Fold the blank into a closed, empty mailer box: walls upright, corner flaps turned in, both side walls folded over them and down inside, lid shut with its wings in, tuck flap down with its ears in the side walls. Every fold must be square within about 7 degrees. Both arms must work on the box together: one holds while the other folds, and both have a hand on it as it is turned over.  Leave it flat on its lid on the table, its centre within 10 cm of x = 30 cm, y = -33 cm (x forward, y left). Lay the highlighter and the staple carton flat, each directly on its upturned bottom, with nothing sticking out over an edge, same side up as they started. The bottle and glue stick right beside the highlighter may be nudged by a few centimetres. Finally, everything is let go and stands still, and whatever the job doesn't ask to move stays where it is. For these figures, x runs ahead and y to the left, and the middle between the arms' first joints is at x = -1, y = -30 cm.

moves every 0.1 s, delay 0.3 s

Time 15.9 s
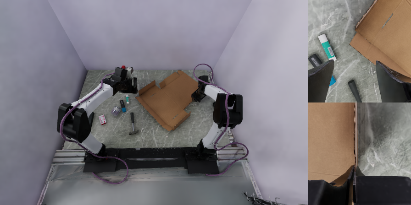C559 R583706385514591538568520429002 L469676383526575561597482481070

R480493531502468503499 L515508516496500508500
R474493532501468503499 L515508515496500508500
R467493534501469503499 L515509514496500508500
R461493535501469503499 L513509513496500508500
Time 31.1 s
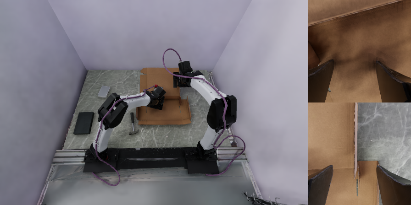C559 R554677392504578562600493502070 L508711371512586549597500476070

R494505465507498505500 L495507497
R495507467508498505500 L495507497
R494510471508499505500 L495507497
R495511479506499504500 L495507497
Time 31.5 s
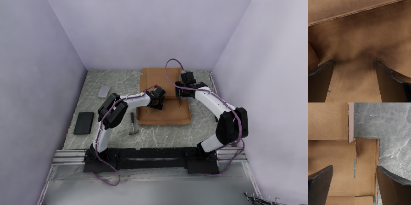C559 R556682375502578563600495504070 L508711371512586549597500476070

R495520484504500503500 L495507497
R495525489504500502500 L494507497
R495525491503500502500 L494507497
R497528491503500501500 L495507497
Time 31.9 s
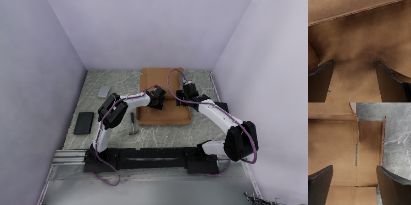C559 R555686366498575566600498506070 L508711371512586549597500476070

R498527494505501501500 L494507497
R498518498505501501500 L494507497
R508509500504501500500 L495507497
R518497506505502500500 L495507497
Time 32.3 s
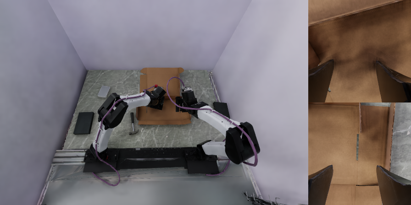C559 R555696361497576565600499506070 L508711371512586549597500476070

R527495505505501500500 L495507497
R533497501 L494507497
R516484489501497499500 L495507497
R498471478501495499500 L495507497
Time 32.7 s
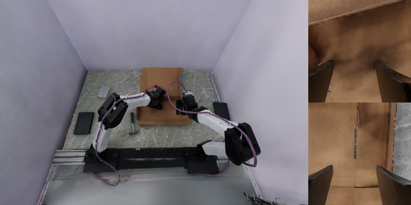C559 R558701359497575567600500504070 L508711371512586549597500476070

R483467467501493499500 L495507497
R479470461500492498500 L495507497
R487481467498496497500 L494507497
R488494466498496497500 L495507497
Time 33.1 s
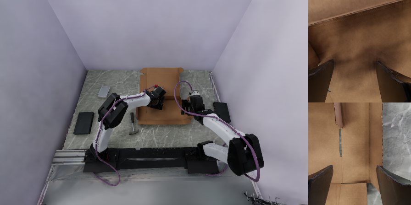C559 R563695357496571570600502503070 L508711371512586549597500476070

R486501465499496497500 L495507497
R483503465502494498500 L495507497
R482508461502493498500 L495507497
R485510462503495497500 L495507497
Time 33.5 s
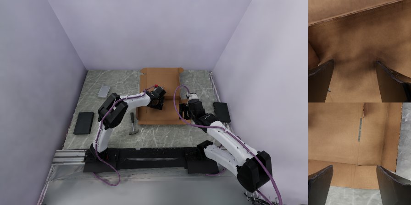C559 R556688347488568572599503514070 L508711371512586549597500476070

R486509465503496497500 L494507497
R486509466504496497500 L495507497
R488509468505496497500 L495507497
R494508476505498496500 L495507497
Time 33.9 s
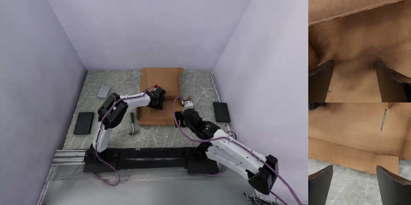C559 R544688333473564572595505531070 L508711371512586549597500476070

R499516485504502496500 L494507497
R504522496504506496500 L495507497
R506531503503507496500 L495507497
R503531508503505498500 L495507497
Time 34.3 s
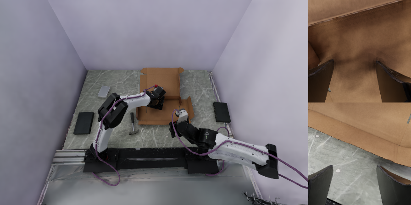C559 R537690323464561571591505542070 L508711371512586549597500476070

R501530512503505499500 L495507497
R499527514504504500500 L495507497
R497514521504502501500 L494507497
R496502528504501501500 L495507497
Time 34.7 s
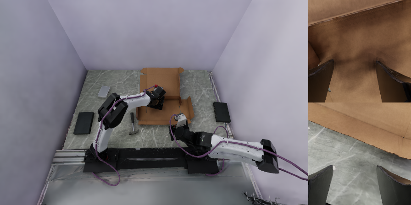C559 R539700322468562572592502539070 L508711371512586549597500476070

R494487532504500501500 L495507497
R492480530504497500500 L495507497
R490479528503494499500 L494507497
R489477530503494499500 L494507497
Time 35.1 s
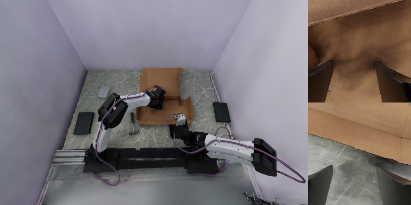C559 R541706329475562575595501531070 L508711371512586549597500476070

R489480530503494499500 L495507496
R489484529502494499500 L495507496
R490487521502494499500 L495507496
R490489515502495500500 L495507496
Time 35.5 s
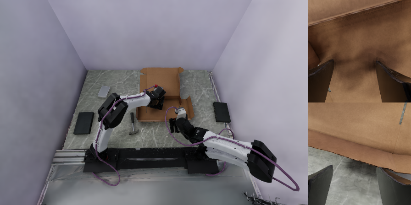C559 R541703337475561575595501531070 L508711371512586550597500477070

R491491500503495500500 L495507496
R493492490503496500500 L495507497
R509493493501497499500 L495507496
R528498498499499497500 L495507496
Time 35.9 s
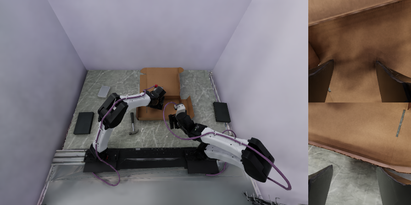C559 R541702340474562574594501533070 L508711371512586550597500477070

R547507504495501493500 L495507496
R551513503492498491500 L495507496
R535514497492494491500 L495507496
R531514496491491492500 L495507496
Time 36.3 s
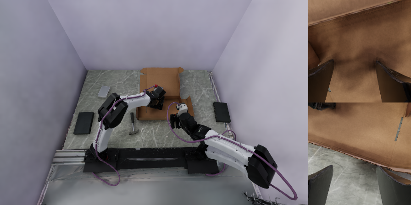C559 R543697341471557577594504533070 L508711371512586550597500477070

R530513496491489493500 L495507496
R526511497492491494500 L495507496
R528508499493491494500 L495507496
R525506500493489495500 L495507496
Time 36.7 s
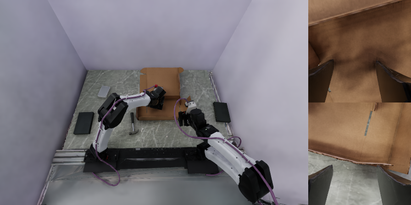C559 R557698344477561576596501528070 L508711371512586550597500477070

R522503502494490496500 L495507496
R520497510496491497500 L495507496
R511496515497489498500 L495507496
R503495523498490499500 L495507496
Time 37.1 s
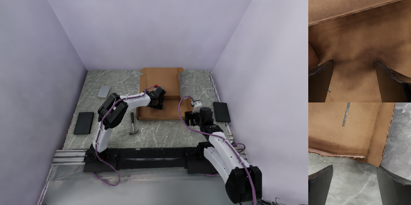C559 R570701344480566572596499527070 L508711371512586550597500477070

R497493530500492499500 L495507496
R485491533502492499500 L494507496
R478489535504494500500 L495507496
R475489531505496500500 L495507496
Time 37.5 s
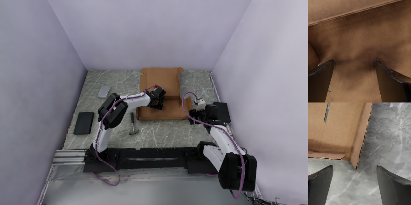C559 R575703347480572566596500530070 L508711371512586550597500477070

R476490526505499500500 L495507496
R485491520504501500500 L495507496
R492491516503503500500 L495507496
R504491514503503500500 L495507496
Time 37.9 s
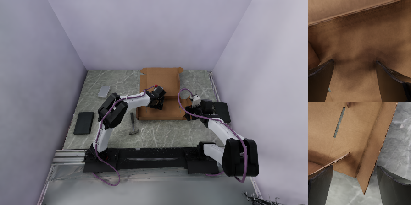C559 R568703354474572564593500537070 L508711371512586550597500477070

R511492512502502499500 L495507496
R514493510 L495507496
R514494510503506500500 L495507496
R510495508504509500500 L495507496
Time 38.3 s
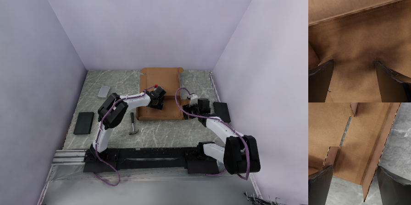C559 R566703356475571566593500536070 L508711371512586550597500477070

R505496507504508500500 L495507496
R507498506505514501500 L495507496
R509499505506518501500 L495507496
R510499505506523502500 L495507496
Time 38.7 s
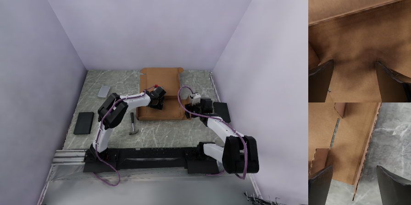C559 R570702358479569569596499530070 L508711371512586550597500477070

R510498506507525502500 L495507496
R509496508506520501500 L495507496
R508496507505514500500 L495507496
R507496506504508500500 L495507496
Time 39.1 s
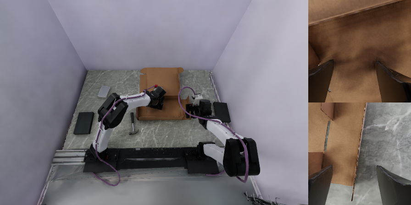C559 R572703357489567573599499516070 L508711371512586550597500477070

R504497505503505499500 L495507496
R502498503502503499500 L495507496
R502498503 L495507496
R501498502 L495507496
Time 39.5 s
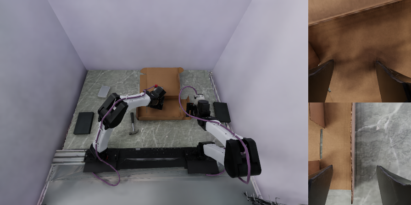C559 R573702359497564577600500504070 L508711371512586550597500477070

L495507496
L495507496
L495507496
L495507496
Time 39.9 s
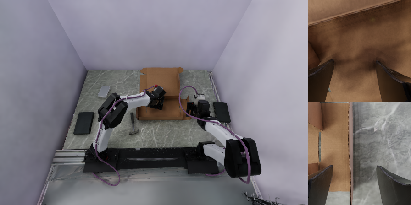C559 R574701359500563578600499501070 L508711371512586550597500477070

L495507496
R500501500499499500460 L495507496
R499501500499499501460 L495507496
R499501500499499501460 L495507496
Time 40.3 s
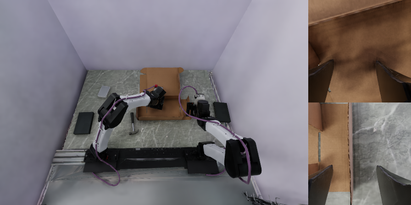C559 R574701359500563578600499501070 L508711371512586550597500477070

R499501500499499501468 L495507496
R498501500499498501473 L495507496
R497501500499498501488 L495507496
R499502500 L494507496
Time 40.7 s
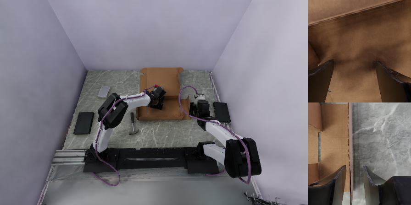C559 R574701359500563578600499501020 L508711371512586550597500477070

L495507496
R497492500 L494507496
R494482500 L495507496
R489473499 L495507496
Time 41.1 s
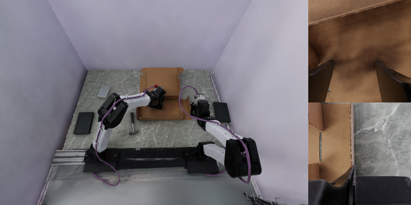C559 R574702359499563578600499502001 L508711372512586550597500477070

R485468499 L495507496
R479470497 L495507495
R476473497 L495507495
R474479497500501503500 L495507495
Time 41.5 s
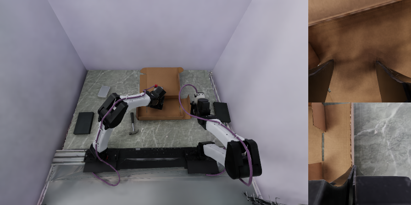C559 R573698360499564577600498503001 L508711372512586550597500477070

R476484497500501503500 L495507495
R481488497500502503500 L495507495
R488492497500502502500 L495507495
R489495497 L495507495
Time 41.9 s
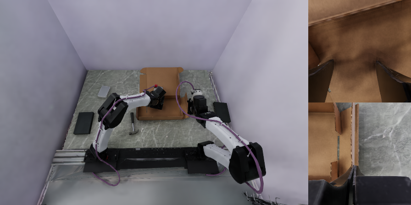C559 R566691360498564577600498505001 L508711372512586550597500477070

R491498497 L495507495
R491498497 L495507495
R491499497 L495507495
R492500497499503500500 L495507495
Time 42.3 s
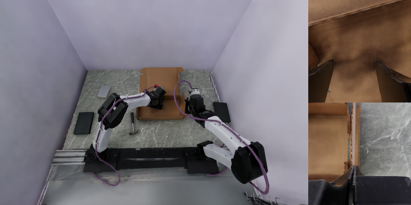C559 R561688359496563578600500505001 L508711372512586550597500477070

R492500497499503500500 L495507495
R495500498499503499500 L495507495
R499500498499503499500 L495507495
R502500498499503499500 L495507495
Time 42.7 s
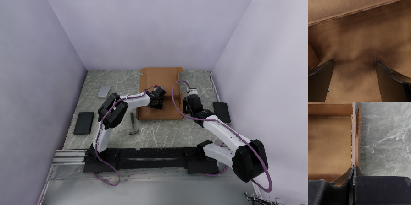C559 R557688359495563578600501505001 L508711372512586550597500477070

R502500498 L495507495
R502500498 L495507495
R502500498 L495507495
R502500498 L495507495
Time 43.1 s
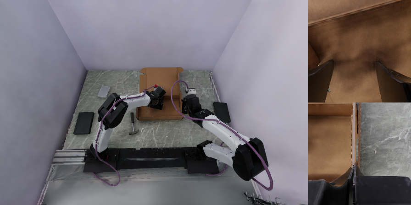C559 R556688359496563578600500505001 L508711372512586550597500477070

R502500498 L495507495
R502500498 L495507495
R502501498 L495507495
R502500498 L495507495
R502501499 L495507495
